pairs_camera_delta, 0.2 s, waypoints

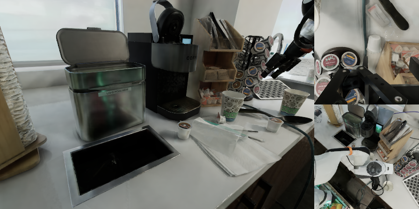R 473 -121 645, -30 63 72, -92 2 -40, 67. Camera 315, 4 -91 -41

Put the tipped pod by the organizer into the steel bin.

position x=-8 y=+32 z=+37 rotation rx=+2.2 ry=+1.5 rz=+2.2 grip=-6
